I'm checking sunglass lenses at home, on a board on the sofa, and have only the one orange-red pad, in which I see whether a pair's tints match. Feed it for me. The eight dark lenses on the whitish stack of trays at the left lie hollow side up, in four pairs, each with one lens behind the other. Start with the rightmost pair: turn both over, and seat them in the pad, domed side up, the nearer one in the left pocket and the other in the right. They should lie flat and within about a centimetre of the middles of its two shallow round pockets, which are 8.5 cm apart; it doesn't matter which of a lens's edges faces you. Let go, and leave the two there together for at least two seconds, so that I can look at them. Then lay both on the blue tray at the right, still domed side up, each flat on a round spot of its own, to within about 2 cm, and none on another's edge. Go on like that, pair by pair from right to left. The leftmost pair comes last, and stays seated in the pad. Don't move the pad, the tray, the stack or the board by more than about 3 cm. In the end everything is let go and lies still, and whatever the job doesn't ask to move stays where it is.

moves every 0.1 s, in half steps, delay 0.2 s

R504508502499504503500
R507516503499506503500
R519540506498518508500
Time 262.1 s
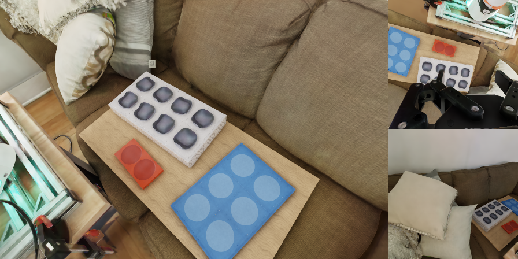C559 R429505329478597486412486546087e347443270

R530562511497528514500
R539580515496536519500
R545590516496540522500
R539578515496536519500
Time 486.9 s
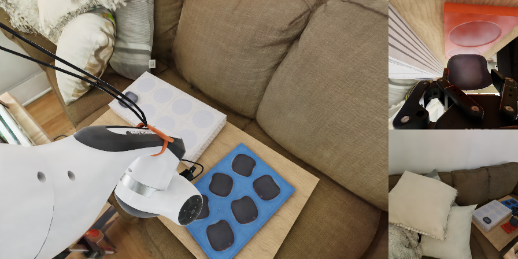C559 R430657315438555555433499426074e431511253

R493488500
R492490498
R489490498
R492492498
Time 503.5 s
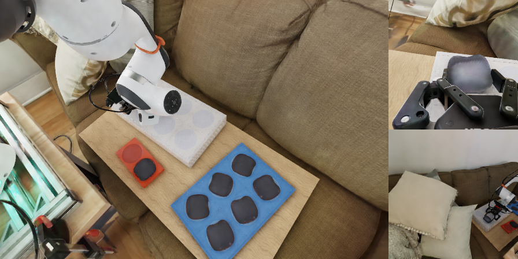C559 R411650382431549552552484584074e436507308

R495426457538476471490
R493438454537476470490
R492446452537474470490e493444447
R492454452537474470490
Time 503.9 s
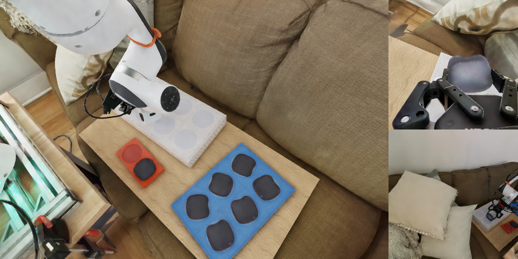C559 R411644378431549553539464584074e436501303

R492458452538474467490
R493458454538474467490
R493458454539474468490
R494458453539474468490
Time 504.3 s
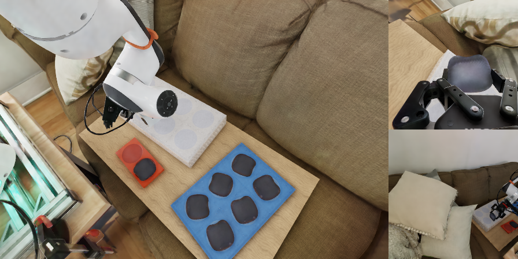C559 R411641371432550554518440578074e435498295

R497458453539474468490
R496460455538474467490
R496460455538474467490
R496462455538474467490
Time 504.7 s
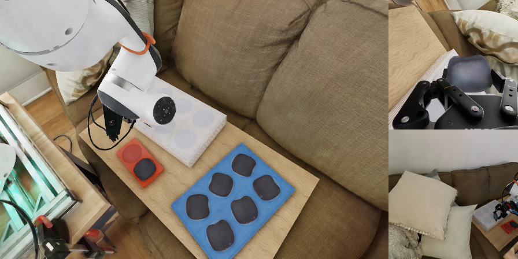C559 R412639365433550554500426568074e435496289

R496462455538474467490
R496468452538474467490e482466449
R496470452537472465490e482468449
R495474450535472466490
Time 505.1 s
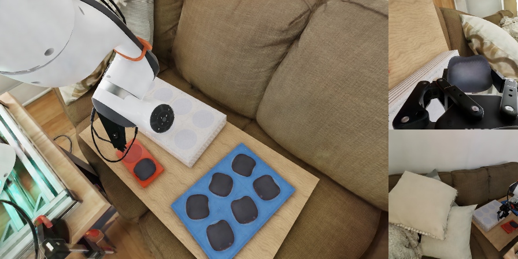C559 R412637359434550556476416548074e434495281

R495476447535472466490
R497476449537474465490
R498478451537474465490
R498478451537474465490
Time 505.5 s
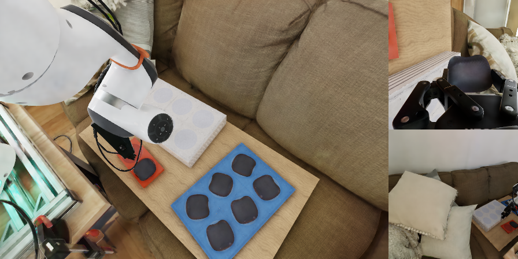C559 R413637352434551555459414530074e433494275

R496478452537474465490
R497480453537474465490
R497480456538474464490
R498484458538474464490
